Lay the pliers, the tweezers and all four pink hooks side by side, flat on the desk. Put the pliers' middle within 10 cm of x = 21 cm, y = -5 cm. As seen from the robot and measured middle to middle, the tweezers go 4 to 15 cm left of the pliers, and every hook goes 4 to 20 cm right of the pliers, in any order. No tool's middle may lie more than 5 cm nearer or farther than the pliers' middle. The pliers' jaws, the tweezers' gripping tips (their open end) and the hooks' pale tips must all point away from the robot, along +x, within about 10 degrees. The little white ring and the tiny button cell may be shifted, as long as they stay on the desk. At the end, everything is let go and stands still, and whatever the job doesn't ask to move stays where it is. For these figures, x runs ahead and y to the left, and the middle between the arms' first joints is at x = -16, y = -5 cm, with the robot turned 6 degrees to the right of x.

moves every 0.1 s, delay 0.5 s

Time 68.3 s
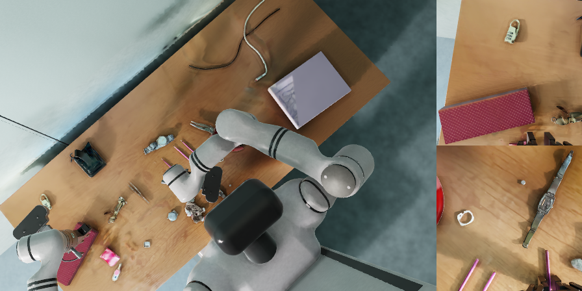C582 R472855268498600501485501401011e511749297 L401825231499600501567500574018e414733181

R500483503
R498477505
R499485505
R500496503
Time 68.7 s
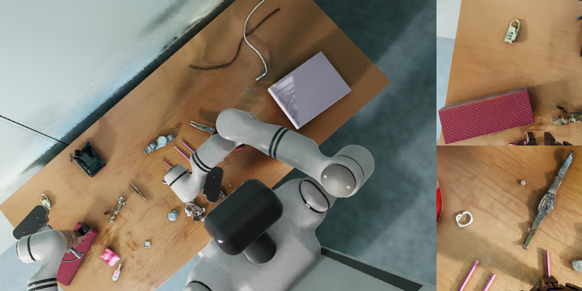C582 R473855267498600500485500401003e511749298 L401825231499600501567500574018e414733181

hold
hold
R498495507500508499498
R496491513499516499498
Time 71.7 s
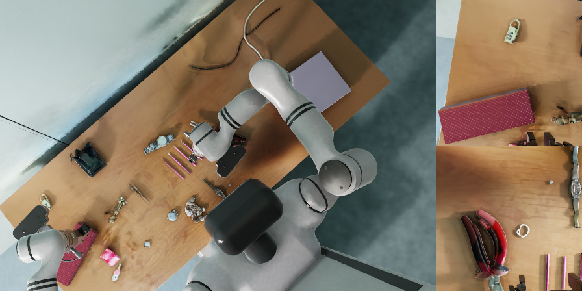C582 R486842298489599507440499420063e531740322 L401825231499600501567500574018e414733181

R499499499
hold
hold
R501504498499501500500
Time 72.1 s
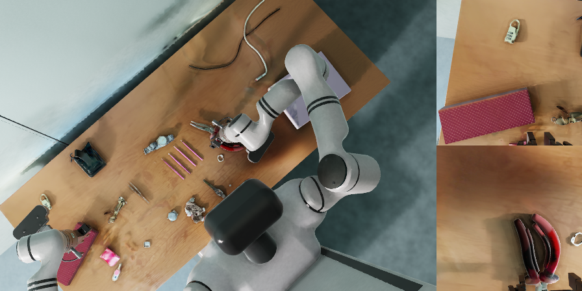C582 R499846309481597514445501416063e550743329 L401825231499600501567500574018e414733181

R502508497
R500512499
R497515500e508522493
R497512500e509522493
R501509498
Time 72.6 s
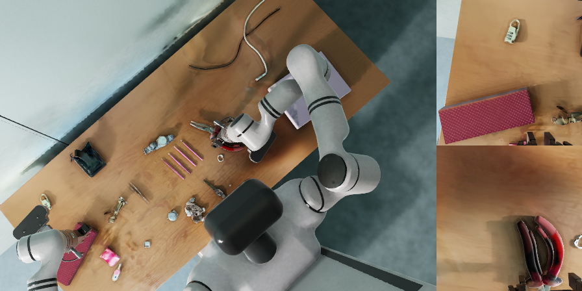C582 R499846309480597513445500416063e551744329 L401825231499600501567500574018e414733181

R500504500500501500469
R499502501500501500469
R500501500500500500480
R501500500500500500483e507508497
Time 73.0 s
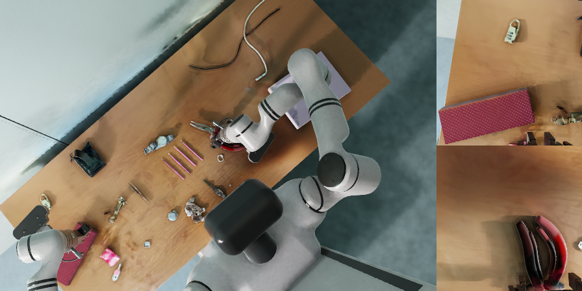C582 R498851309480597513445500417063e553748327 L401825231499600501567500574018e414733181

R501496500500500500483e507506498
R501492499500501500483
R497482499
R495476500
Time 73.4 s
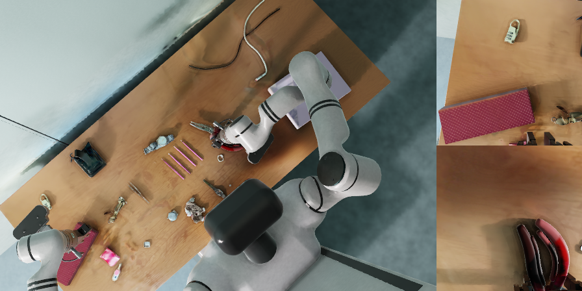C582 R498852309480597513444500417050e554751326 L401825231499600501567500574018e414733181

R496484501
R499494501
hold
hold
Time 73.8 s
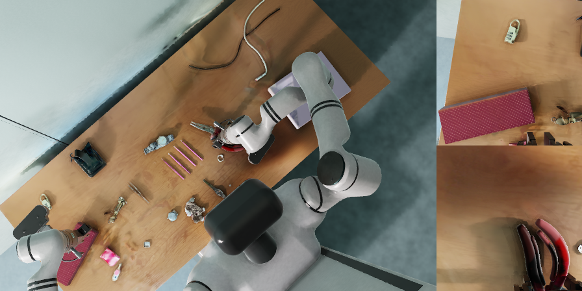C582 R499849308480597513444500417050e555752326 L401825231499600501567500574018e414733181

hold
hold
hold
hold
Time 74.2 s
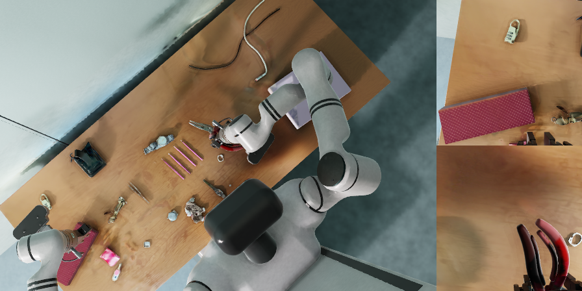C582 R498845308480597513444500417050e554749327 L401825231499600501567500574018e414733181

hold
hold
R494491497
R489482493
R469480480498503501490
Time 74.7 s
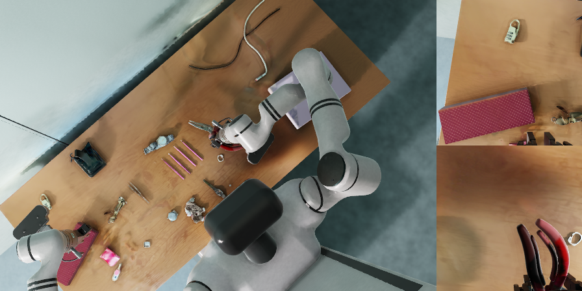C582 R498844308480597513444500417050e552748327 L401825231499600501567500574018e414733181

R455482469497506502490
R444488459497507503490
R445496458497508502490
R444503456497508503490
R445508456497508503490
R447516458497507502490
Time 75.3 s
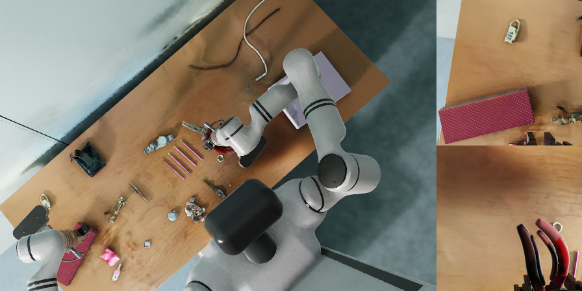C582 R486837302479597513439498421050e542748324 L401825231499600501567500574018e414733181

R449523459497506502490
R464527469499503501490
R478529477
R491522489
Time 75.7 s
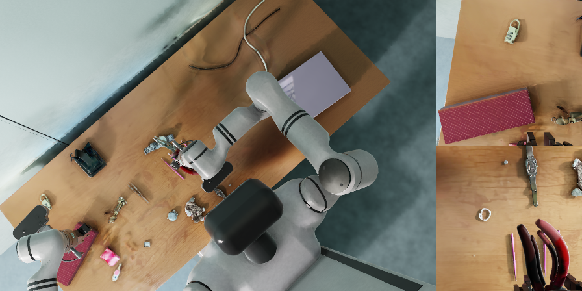C582 R466837289478597513430493429050e524751312 L401825231499600501567500574018e414733181

R497514494
R499507498e496494497
R499503499
R499501499499500500514
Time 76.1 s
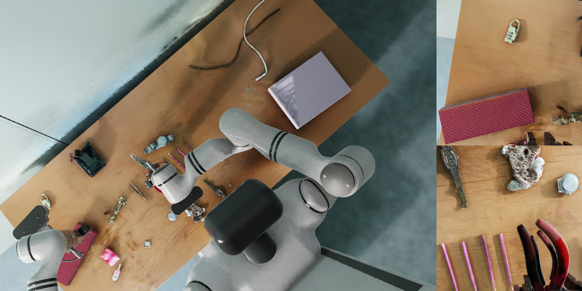C582 R448846276477597512425490435050e512754294 L401825231499600501567500574018e414733181

R500501499499500500513
R500501500500500500510
Re497494501
Re497494501
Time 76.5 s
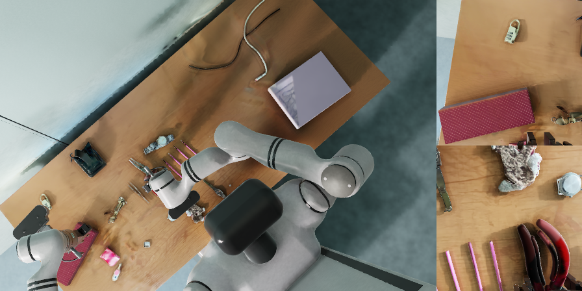C582 R447851274477596512425490434050e510755289 L401825231499600501567500574018e414733181

R499498501
hold
hold
hold
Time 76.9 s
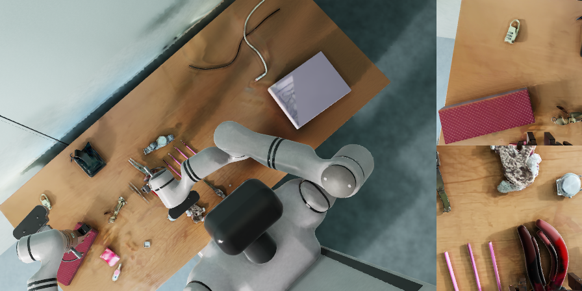C582 R447852273477597511425490434061e509754289 L401825231499600501567500574018e414733181

hold
hold
hold
hold
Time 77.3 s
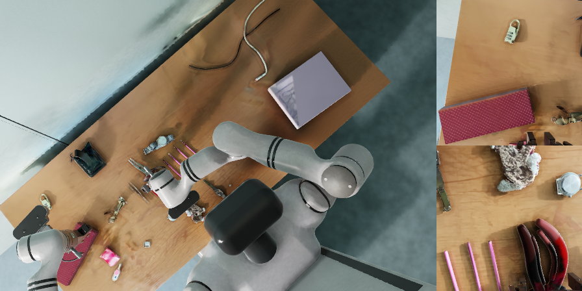C582 R447851274476597512425490434061e509753289 L401825231499600501567500574018e414733181

R500490500
R500480500
R510472513
R521469525500500499500
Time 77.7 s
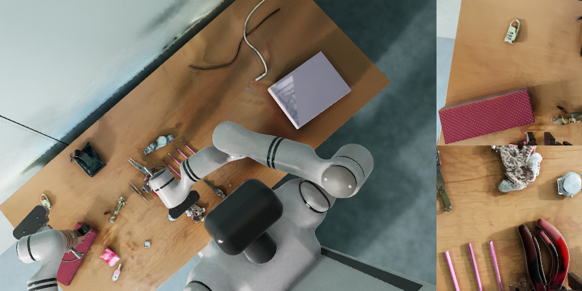C582 R447851274477597512425490434061e509752290 L401825231499600501567500574018e414733181

R533473544499501496500
R540478552498501494500e530480551
R544482556498502493500e536482547
R545484555497502493500
R546486555497502493500
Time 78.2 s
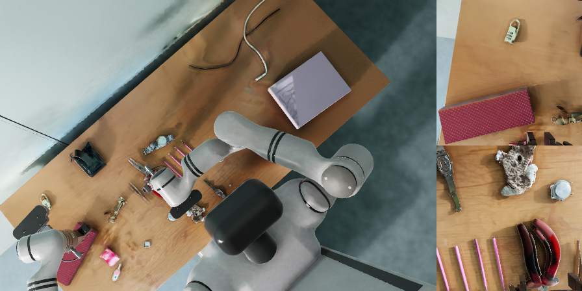C582 R451841276477597510426489433061e512747299 L401825231499600501567500574018e414733181

R547488554497502492500
R546489552497502492500
R544490550497502493500
R534494538497502495500
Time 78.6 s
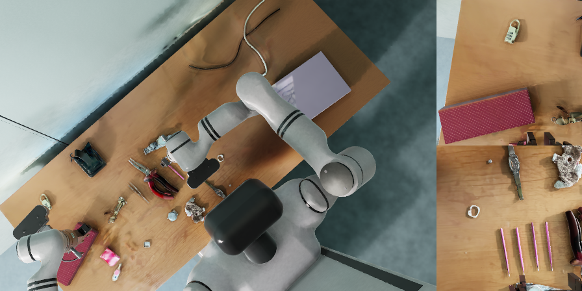C582 R468833296486599506426494433061e524740316 L401825231499600501567500574018e414733181

R524496526498502496500e518501506
R511498512
R505501504
hold
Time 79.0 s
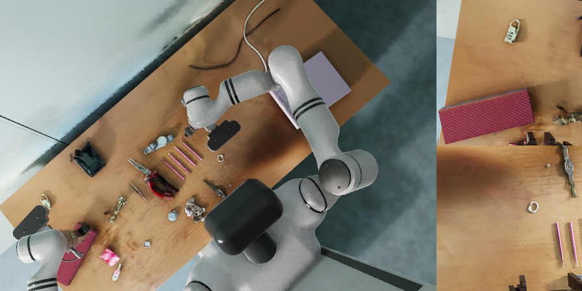C582 R484829314496600502426498433061e537736326 L401825231499600501567500574018e414733181

hold
hold
hold
hold
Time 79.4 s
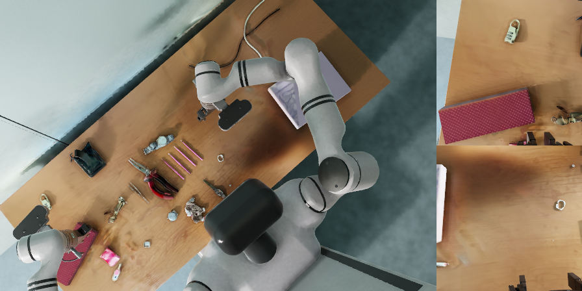C582 R492827323500600500425500434061e544735329 L401825231499600501567500574018e414733181

hold
hold
hold
hold
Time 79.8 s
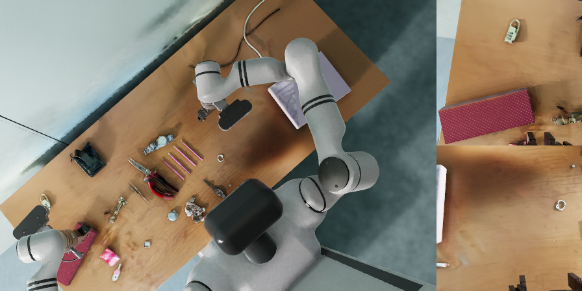C582 R493827323500600500425500434061e544735329 L401825231499600501567500574018e414733181

hold
hold
hold
hold
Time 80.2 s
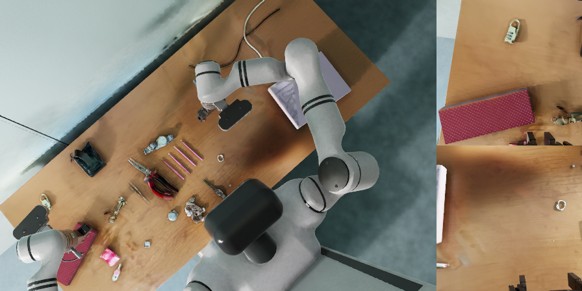C582 R493827323500600500425500434061e544735329 L401825231499600501567500574018e414733181

hold
hold
hold
hold
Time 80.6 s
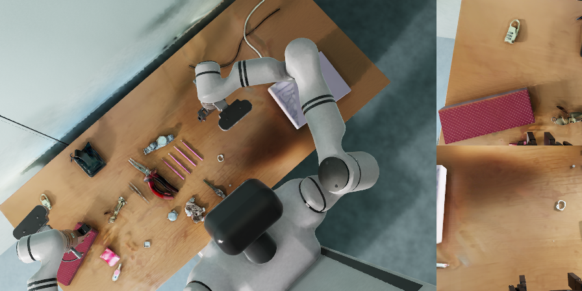C582 R493827323500600500425500434061e544735329 L401825231499600501567500574018e414733181

done
